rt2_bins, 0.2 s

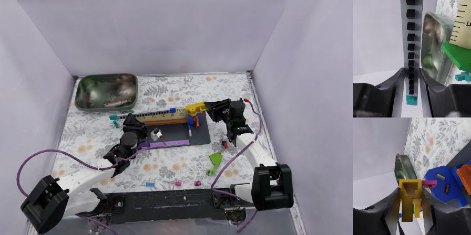R 405 -205 185, 86 29 -41, -36 -22 -91, 33. L 346 153 202, 97 -14 -19, -20 -1 -98, 22. Camera -81 -27 966, 48 -3 -88, -4 -100 1

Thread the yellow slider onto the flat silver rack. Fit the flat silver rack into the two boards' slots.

0 120 133 127 140 126 126 255 128 128 128 128 128 128 255
